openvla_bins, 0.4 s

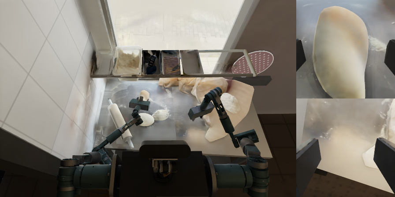R 341 135 1234, 1 50 87, 94 -30 17, 55. L -44 10 1490, 18 -34 92, 98 17 -13, 80. Camera 1322, -2 -53 -85

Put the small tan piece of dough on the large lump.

128 128 128 128 128 128 176 129 135 153 128 128 128 255
